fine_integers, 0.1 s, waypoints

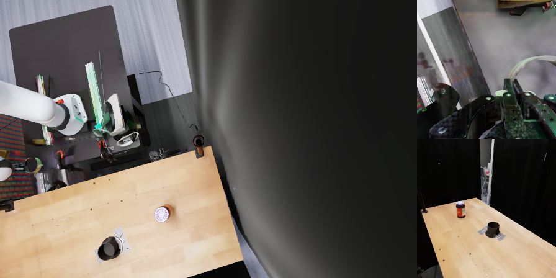R 163 -252 38, -26 10 -96, 33 94 1, 4. Camera 452 654 1256, -18 4 -98, 21 98 0
16333,-25204,3813,-4741,-28255,-846,415

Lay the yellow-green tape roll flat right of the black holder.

26392,-21228,8813,-5013,-28346,-627,0
